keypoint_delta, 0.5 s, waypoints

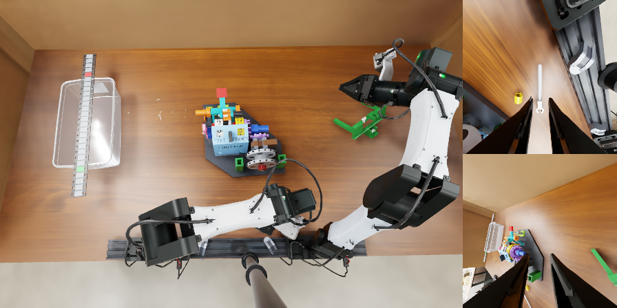R 319 643 396, -60 64 49, 77 63 12, 33. L 95 823 64, 0 100 -1, -46 -1 -89, 25. Camera 894, -1 95 30, 100 1 0

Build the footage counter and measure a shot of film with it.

R552517497546512544514515485 L500501500498500497502500505
